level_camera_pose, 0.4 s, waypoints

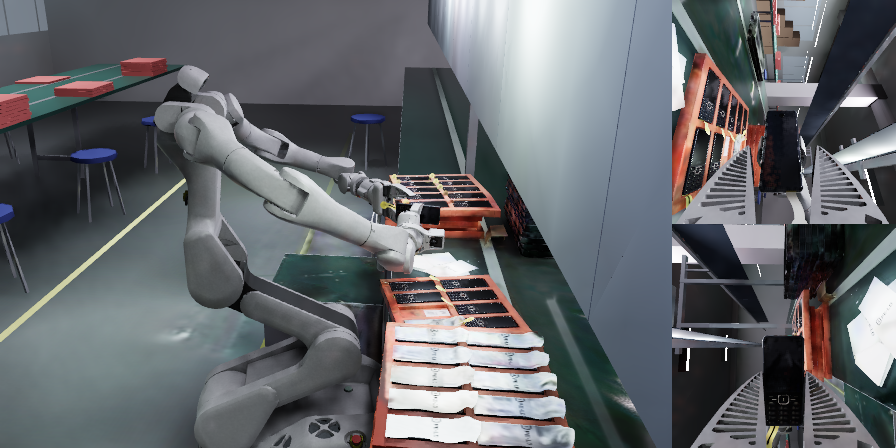R 236 610 1735, 27 2 96, -1 100 -2, 51. L 214 607 1784, 47 -1 -88, 0 -100 1, 81. Base. Camera 815, 0 34 94, 100 0 0
R559652684527502596499600498051 L554652696547499412500400501081 B500500500

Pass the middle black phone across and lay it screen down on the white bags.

R559652684527501596500600499044 L553651694547499412500400501081
